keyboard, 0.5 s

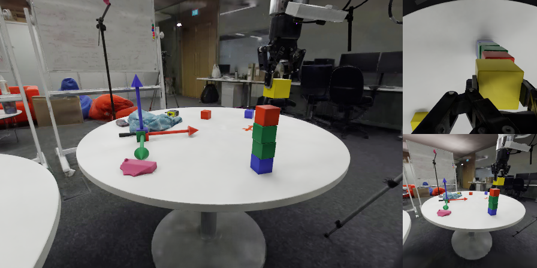R 208 47 557, -2 100 -1, -95 -2 -32, 51. Camera 308, 0 32 95, 100 0 0

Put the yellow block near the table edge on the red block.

> a10 f11 s3 x40
